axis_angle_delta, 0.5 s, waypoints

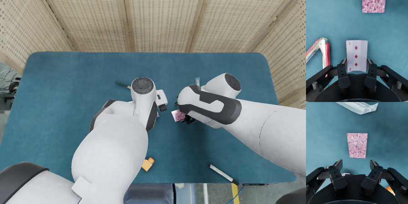R 524 -123 58, -3 37 -93, -92 -37 -12, 72. L 507 36 32, 1 -2 -100, -92 -39 -1, 49. Camera 248 2 856, 37 1 -93, 6 -100 2

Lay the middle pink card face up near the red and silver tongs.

right position: 0.0 -0.1 0.0; rotation: -0.49 -0.53 -0.69 0.1; gripper: 7.2
left position: 0.6 0.2 -1.5; rotation: 0.89 0.46 0.00 1.5; gripper: 4.9
